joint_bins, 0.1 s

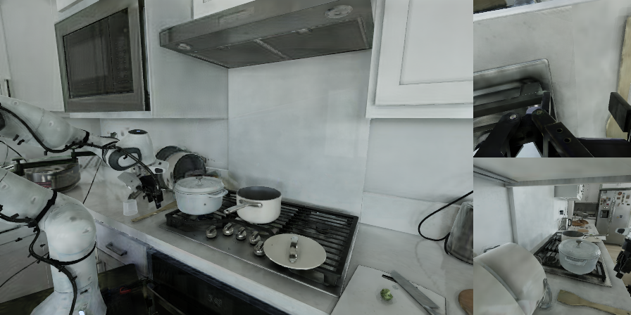R joints 11 -47 25 -164 32 131 -4, 294 222 99, 17 22 -96, -27 95 17, 62. Camera 69 -796 477, 54 83 -17, 84 -55 0

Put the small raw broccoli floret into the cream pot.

123 126 122 128 126 126 123 181
